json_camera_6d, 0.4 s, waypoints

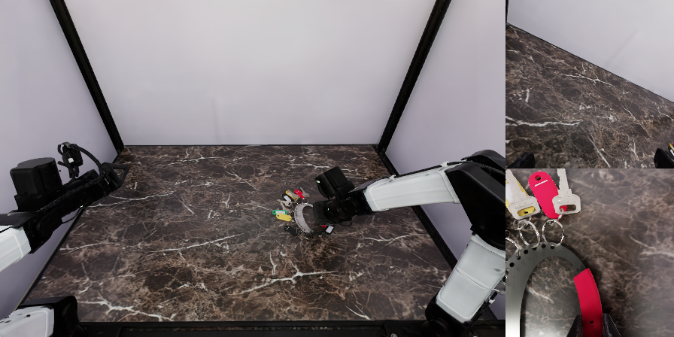R 223 149 805, -7 31 95, 99 -8 10, 17. L -373 23 670, 22 -34 91, 84 -40 -36, 91. Camera 656, 0 -76 -65
{"right": {"position": [0.223, 0.149, 0.805], "rotation": [-0.108, -0.948, 0.300, 0.992, -0.082, 0.100], "gripper": 0.017}, "left": {"position": [-0.373, 0.023, 0.670], "rotation": [-0.490, -0.850, -0.193, 0.843, -0.405, -0.355], "gripper": 0.091}}

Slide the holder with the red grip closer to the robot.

{"right": {"position": [0.224, 0.150, 0.804], "rotation": [-0.111, -0.945, 0.307, 0.992, -0.088, 0.089], "gripper": 0.002}, "left": {"position": [-0.373, 0.022, 0.670], "rotation": [-0.490, -0.850, -0.194, 0.843, -0.404, -0.356], "gripper": 0.091}}
